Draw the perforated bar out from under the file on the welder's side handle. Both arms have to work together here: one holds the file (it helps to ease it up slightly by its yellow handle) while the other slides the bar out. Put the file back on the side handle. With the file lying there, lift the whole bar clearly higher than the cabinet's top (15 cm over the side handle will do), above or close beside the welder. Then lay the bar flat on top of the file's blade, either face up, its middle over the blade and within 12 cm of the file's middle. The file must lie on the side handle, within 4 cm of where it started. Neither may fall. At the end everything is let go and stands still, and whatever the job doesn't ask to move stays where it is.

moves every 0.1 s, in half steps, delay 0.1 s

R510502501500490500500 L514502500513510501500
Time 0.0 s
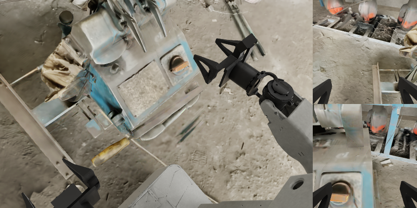C564 R584653349437536569574502567089e689641229 L494655263435537567572499570089e609641152

R518502501500482500500 L521502495526520502500
R537506505501472499493 L537514488531524497500
R544508506503466497493 L541522478528520494500
R545510505501462496492 L548520485529518487493
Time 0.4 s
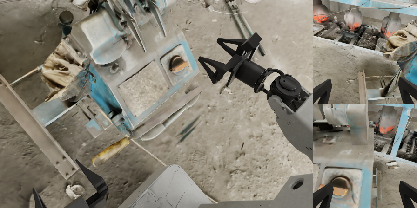C564 R588653349427535559564502577084e697639234 L500655263447524581581487557089e610639146

R545514505501462496500 L548520488529516481493
R544516503501462499494 L545522488528514477493
R542520502500462497500 L542522488526512475500
R542522502501464496493 L542528488523510473495
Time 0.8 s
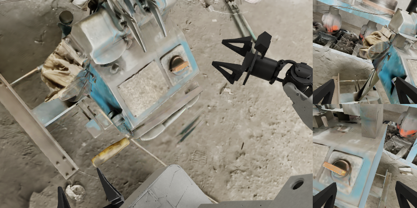C564 R596656349414536537540501591076e713634247 L512658263461512591584464540081e613635142

R541522503503464497500 L541530489521510470500
R537526502501462499493 L538532492521508467495
R537530502500462497500 L538534495519508466500
R533530504501462496494 L537538496516508463495
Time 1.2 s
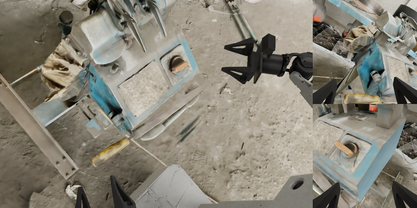C564 R603661348408537513515501599067e723628259 L521662261471504596577441526074e617633141

R530530506503464497500 L537540499513508463500
R523532505501464499494 L533544501513506463495
R517534502500464500500 L530548501512504462500e499502501
R511536503501462499493 L524552504511504460495e494504503
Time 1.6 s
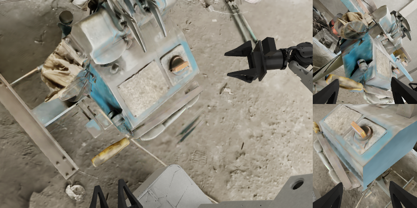C564 R609668347408538489488500599060e727623272 L529670261477500597559421514068e619633142

R509534505503464500495 L521552507509504462500
R503532506503464500493 L511554508506504462495
R499532507503466500500 L506548511508502463500
R497518509503478500500 L497530509505500477500
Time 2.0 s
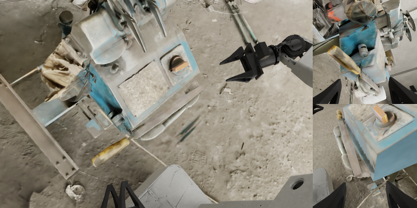C564 R611677345415539465463501593051e725623285 L535680262482501598535407507062e619634143

R495510511503484500500 L496528507504498482500e483510503
R497512503501480501500 L496530507504500479500e479510499
R496520501500480500500 L496530507502502480500
R495512509501486501500 L492528503501500484500
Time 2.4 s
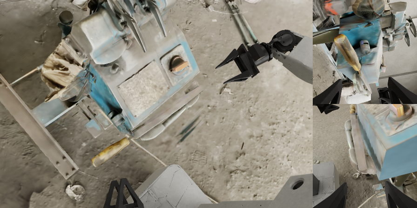C564 R611681344421539453450501586050e721623292 L537685265483498598519402502061e617636146

R496506507501488501493 L490518502501498484495
R496506504501488501493 L492518503501498484495
R496508504500490500500 L490516504501498484500e484506502
R496508504501490499500 L490518504501500484500e482508499
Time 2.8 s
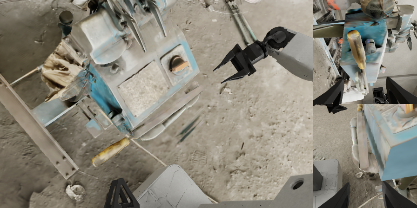C564 R610683344425539447442501582042e718625296 L536689265482499598508400500056e616637147

R496506504503490500500 L492518503500502486500
R496502504501494501500 L490512502500500492500
R497498506 L490506502
L492502500
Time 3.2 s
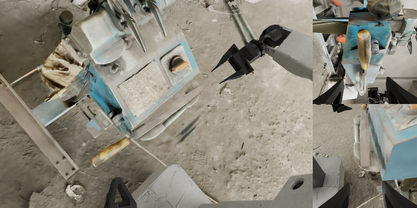C564 R610685345428539443438500579042e715625299 L536691266484499599500400499056e614638148

L493502499
L493502499
L493502499
L493500499
L494502500
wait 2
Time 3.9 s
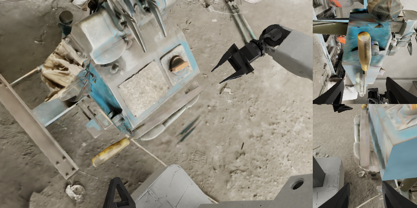C564 R610685345428539443438500578042e715625299 L535691266483499599500400499056e614638148

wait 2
R481508485 L495500528
R463514470 L487500557
R461514468 L484494563
R460508467499502501494 L486490570501502501495
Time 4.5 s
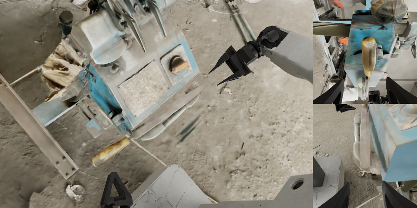C564 R607686342429540443437500578042e714626298 L533692271483501598499400500056e613640152

R461506471500502500494 L484496571500502500495e467522535
R468504475 L489500561e465518525
R470502479 L488494553
R471502481 L485496541
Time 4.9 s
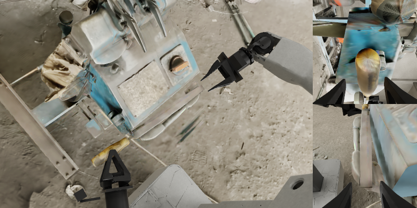C564 R601688337428540443438500578036e712629296 L532691284484500599499400500051e608644159

R478510485 L489500526
R489516492 L497500511
R494516497 Le484500488
R497514500 Le481500482
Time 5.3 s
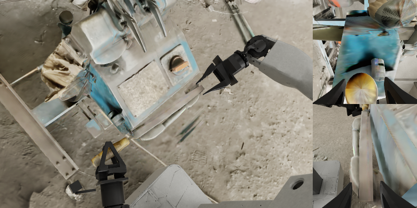C564 R597689335428540443438500578036e710631295 L529691288483500599500400500051e605645162

R497506500500502500477 L504502499499502501460
R497502500500502500477 L496502496499500501460
R496500501501504501488 L500500500500500500463
R490500507501506501495 L503498503500500500475
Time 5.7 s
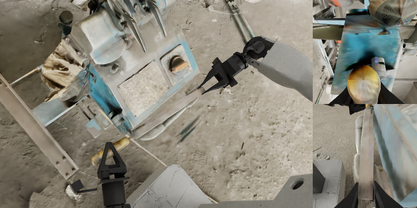C564 R598691334430540441436501577019e709631295 L530691288484500599500400500025e604645160

R492502506501506501495 L501500499500500500475
R490500507501504501495 L499500499501500501475
R492500506501504501505 L494494494
R490500507 L491490489500498500490
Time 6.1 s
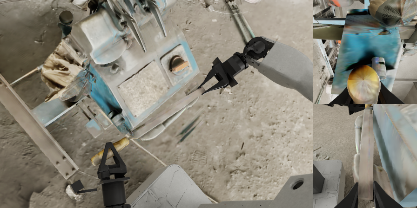C564 R598691334429540441436501577019e710631295 L530691288484500599499400500025e604645160

R490500507 L488488480501498499490
R490500507 L483488475503496497490
R492500506 L484492476
R490500507 L488490483
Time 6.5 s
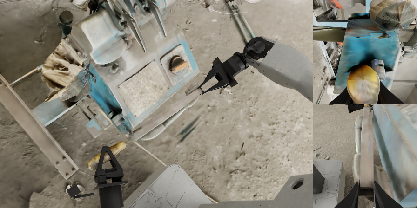C564 R598691334429540441436501577019e710631295 L528691285482501598499400501025e604645158

R490500507 L491490486
R490500507 L491490486504498499490
R490500507 L490488487506498497490
R490500507 L491488489506498497490
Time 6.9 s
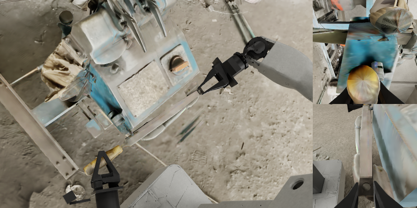C564 R598691334429540441436501577019e710631295 L526691282481502598498400502025e603644157

R490500507 L491488489507498498490
R490500507 L494486494506498500490
R492500506 L499486499
R492500509 L500486503e494500494
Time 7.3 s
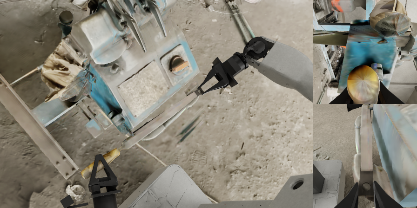C564 R598691334429540441436501577019e710631295 L524691280480502598498400501025e603644156

R490500507 L500488503e494500494
R490500507 L497486500
R490500507 L501488501
R490500507 L503492503
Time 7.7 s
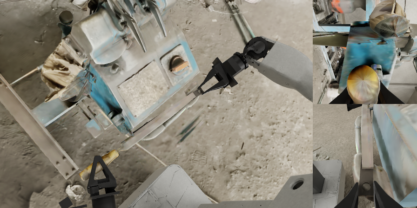C564 R598691334429540441436501577019e710631295 L523691279480502598499400501025e603644155

R492500506 L501494504
R492500506 L501496504
R490500507 L501496504
R490500507 L500498503
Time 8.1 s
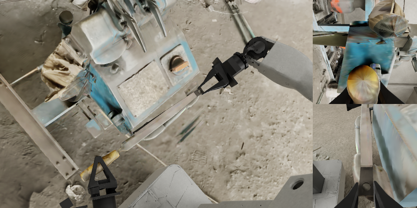C564 R598691334429540441436501577019e710631295 L524691279479501598498400500025e603644154

R492500506
R490500507
R490500507
R492500506
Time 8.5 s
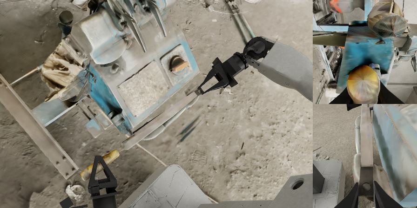C564 R598691334429540441436501577019e710631295 L524690279480500598498400500025e603644155

R492500509
R509500514501506501500
R523498522501508501500
R524502518500506500500
R530502515
R530502509
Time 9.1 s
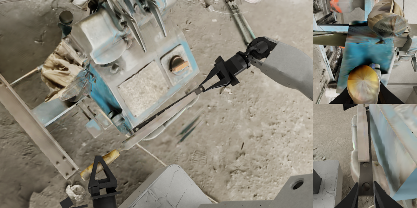C564 R600691336427539444439500580019e711630294 L524691279480500598498400500025e603644155

R533502509500500497500
R528502505
R523502502
R520500502500500500500
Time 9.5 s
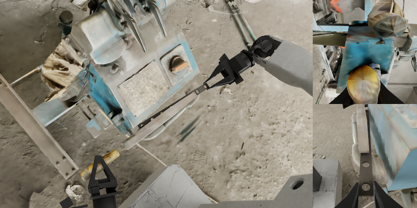C564 R604691339426540445440500580019e713629295 L524691279480500598498400500025e603644155

R523500502
R523500502
R518500501
R513500501499498499519
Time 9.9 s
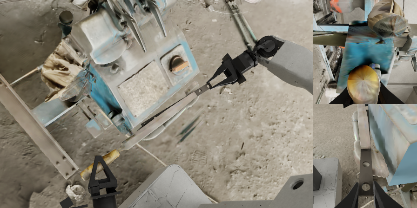C564 R606691339426540446441499581019e714628294 L524691279480500598498400500025e603644155

R510500498499498499519
R508500497499498499513
R506500497
R506500497
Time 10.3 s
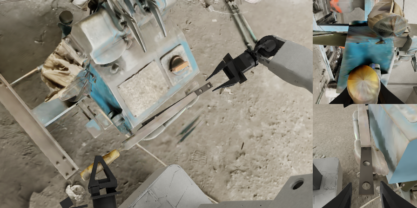C564 R607691340426540446441499581037e714628294 L524691279480500598498400500025e603644155

R506500497
R504500499
R504500499
hold
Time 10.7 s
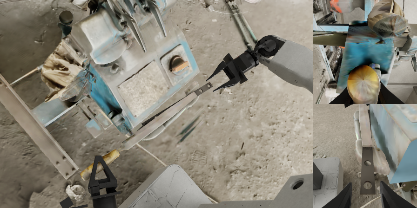C564 R608691339426540445440500580037e715628294 L524691279480500598498400500025e603644155

hold
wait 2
R487504496497502506500
R474508489493504510500
R473508488493504510500
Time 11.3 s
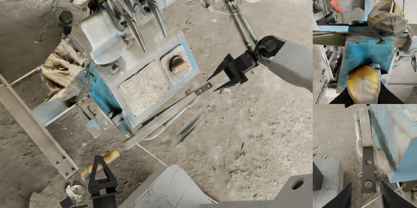C564 R608691340425538446441500581037e714628294 L524691279480500598498400500025e603644155

R469502484493504510500
R481498488496502507463
R490498496499500504463
R496500499500500500477
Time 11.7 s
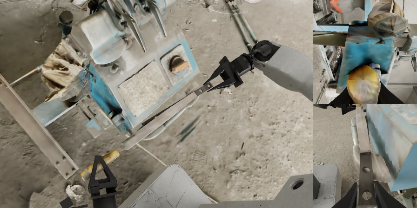C564 R604692338422533446443500582021e712630292 L524691279480500598498400500025e603644155

R494498500500500500481
R494498500500500500481
R497500500500500500481
R507494501500500503490 L500488500
R517486500 L500476500
R528490485497498503490 L501480499
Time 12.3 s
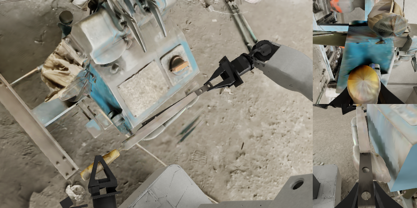C564 R604691338422532446443500582019e712630292 L524690279480501598498400500025e603644154

R536496471 L503492497
R546500461499494499490 L503504497
R550498457499494499490 L500504497
R546496464500494500490 L516504507
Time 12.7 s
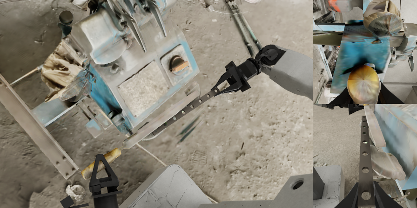C564 R611690333423531444441500581019e717628289 L524687280480500598498400499025e604643154

R538496470500494500490 L531506516
R521498481 L536508520499502501490
R508498494 L536510520
R500496503 L521510512
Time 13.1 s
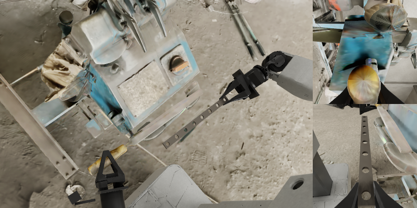C564 R617691327426531441438501579019e722625287 L529688283481500598498400500025e605643155

R500496503 L511514505
R499496504 L509514505
R500496503 L509516505
R500496503 L504514507e486504497
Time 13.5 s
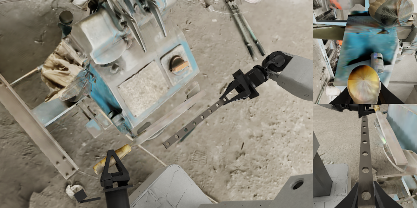C564 R617691327425531441438501579019e722625287 L532691283481501598498400501025e606643156

L500510506e483504498
L499512504499502501490
L496512499
L496510499
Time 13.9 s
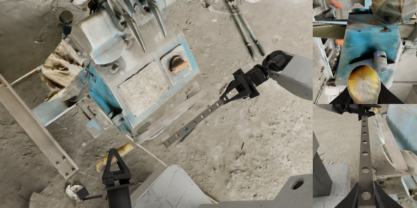C564 R617690328425531441438501579019e722625287 L533693285481499598498400499025e605644156

L497510497
L497510497
L497510497
L497508497
L497506497
L499506499
L500506500
hold
L499502499500500500525
L499502499500500500525
L500504500500500500523
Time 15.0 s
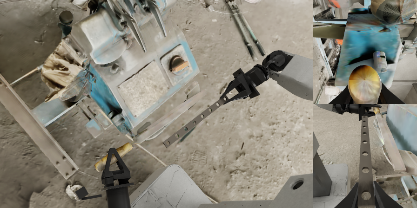C564 R617690328425531441438501579019e722625287 L533692285482499598499400499035e604644156

L501502499500500500505
hold
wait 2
R497474500 L505500486
R497448500 L506500470
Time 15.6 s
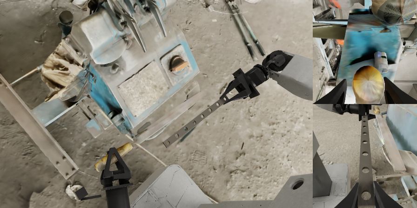C564 R617689328425531441438500579019e722624287 L532693285482499598499400499049e604644155

R492428500 L510502457
R492430500 L512504447
R487432496 L512504447
R482432496 L512502447
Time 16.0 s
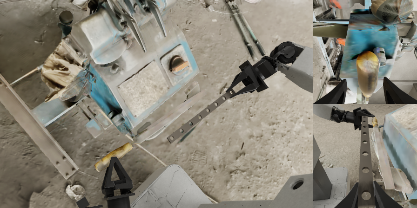C564 R615676328425530441438500578019e726621288 L534693278481500598499400499049e605642150

R477432498 L510500446
R473434499 L512502445
R469436501501500499490 L512502450
R469442501 L511502460
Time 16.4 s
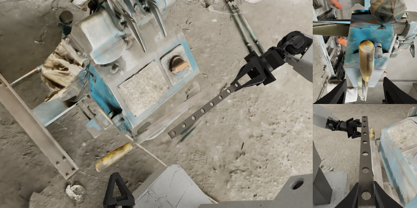C564 R610663328425531441438500578019e729618290 L536693268481500598499400499049e607638144

R469450501 L508500469
R475460503 L505500474
R477468506 L504500484
R480474503 L503500494
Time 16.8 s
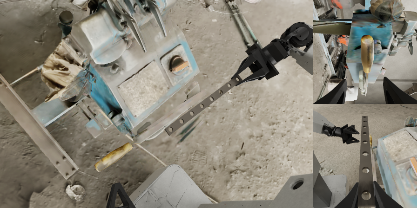C564 R605654328426531441438500578019e728617293 L537694262481500598499400500049e608636140

R483480503503500500490
R486482500
R489488500
R489490503
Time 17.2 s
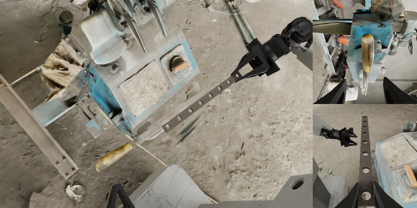C564 R602650328426532441438499578019e728617295 L537694262482500598499400500049e608636139

R489488503
R489486503
R493490502
R496496501
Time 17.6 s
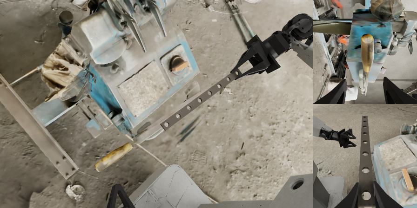C564 R600647329426532441438499578019e727617296 L537694262482500598499400500049e608636139

hold
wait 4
R494530500
R490560502
R493550504
